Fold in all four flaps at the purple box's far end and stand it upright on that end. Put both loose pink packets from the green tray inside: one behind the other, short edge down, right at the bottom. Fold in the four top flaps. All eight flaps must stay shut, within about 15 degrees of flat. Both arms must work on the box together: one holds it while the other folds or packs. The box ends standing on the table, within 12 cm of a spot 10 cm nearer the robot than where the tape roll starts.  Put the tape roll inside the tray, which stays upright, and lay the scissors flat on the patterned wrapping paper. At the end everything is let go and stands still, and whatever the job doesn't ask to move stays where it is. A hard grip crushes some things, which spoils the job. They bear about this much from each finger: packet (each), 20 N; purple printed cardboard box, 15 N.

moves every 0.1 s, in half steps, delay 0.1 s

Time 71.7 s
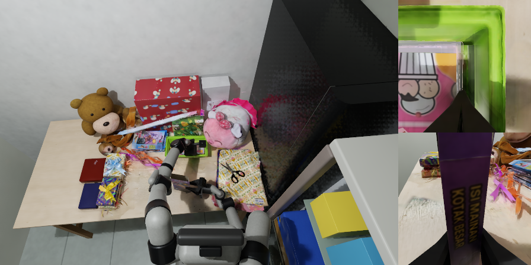C557 R473812361402505519519500598027e550787268 L487822416538593500500500400000e451740334

L496496508
L497494499
L501468502
L495446510
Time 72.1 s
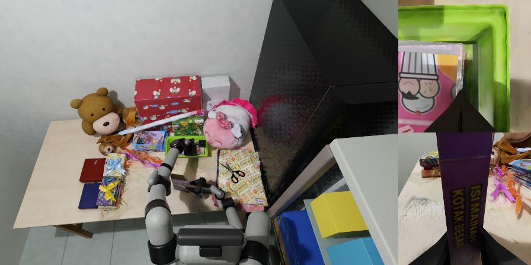C557 R473812361402505519519500598027e550787268 L487821417538592503499503400000e450740334

L486450525
L482456537501498504500
L476470532502496510500
L487476522500498513500
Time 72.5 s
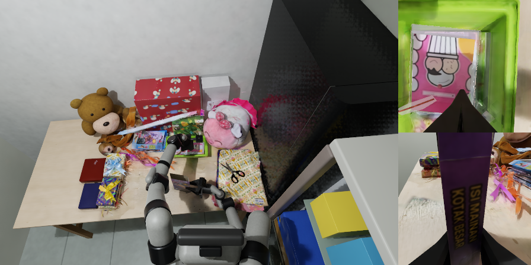C557 R473812361402505519519500598027e550787268 L482815422536593505503504400000e449736335

L489478517500496513500
L487480516500496511500
L488484513501498508500
L495490510500498506500e512494504
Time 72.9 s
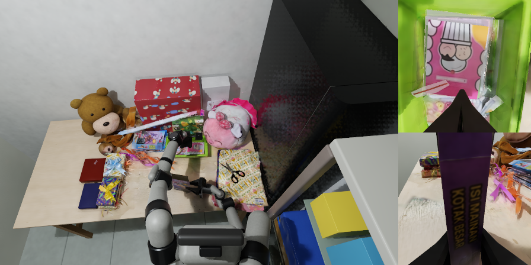C557 R473812361402505519519500598027e550787268 L478812425528596506506505400000e453733337

L497492510
L501494508499498503500
L498498505498500505500
L502496506500500504500
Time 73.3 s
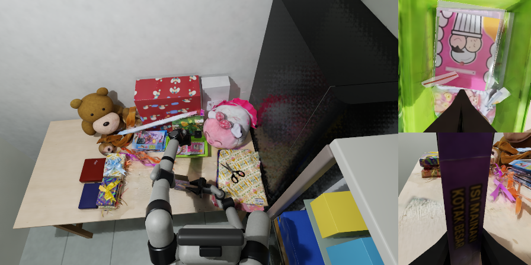C557 R473812361402505519519500598027e550787268 L476810428524597507507506400000e455732337

L506498504499500503500
hold
L506502498498502501540
L507500497498502501540
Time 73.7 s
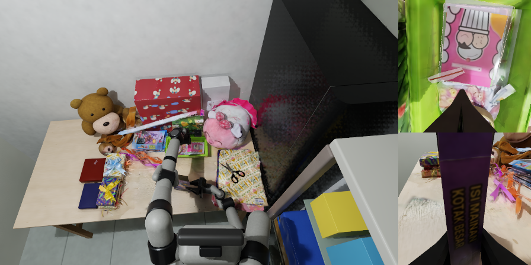C557 R473812361402505519519500598027e550787268 L475810429521597508508506401004e458733338

L507500497499502498540
L506498500499502498540
L504496500500500500540
L500496500500500500533
